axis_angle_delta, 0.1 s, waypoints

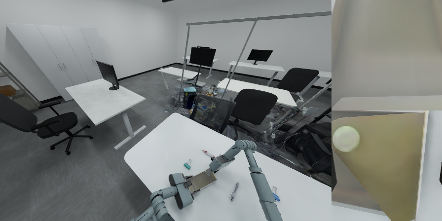R 459 -323 47, -11 27 -96, 35 -89 -29, 61. L 395 -188 25, 29 -78 -55, -94 -35 0, 75. Base. Camera 212 1 797, 79 0 -62, 0 -100 0

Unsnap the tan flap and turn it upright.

right position: -0.4 -0.4 -0.1; rotation: -0.94 -0.33 -0.05 8.2; gripper: 5.9
left position: 0.0 0.0 0.0; rotation: 0.31 -0.75 0.59 0.1; gripper: 3.4
